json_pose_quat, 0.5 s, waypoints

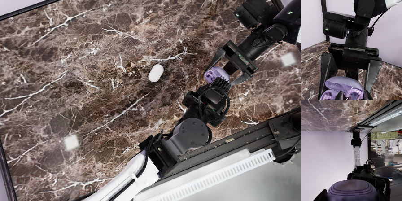R 212 -135 193, -32 89 -34, -94 -33 3, 65. L 190 -124 229, 50 -86 -14, -86 -51 8, 28. Camera 126 91 766, 17 -7 -98, -37 -93 0
{"right": {"position": [0.212, -0.135, 0.193], "rotation": [0.324, -0.663, 0.480, 0.476], "gripper": 0.065}, "left": {"position": [0.190, -0.124, 0.229], "rotation": [0.350, 0.669, -0.349, 0.555], "gripper": 0.028}}

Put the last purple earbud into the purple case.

{"right": {"rotation": [0.324, -0.663, 0.480, 0.475], "gripper": 0.060}, "left": {"position": [0.189, -0.124, 0.216], "rotation": [0.343, 0.675, -0.355, 0.548], "gripper": 0.025}}
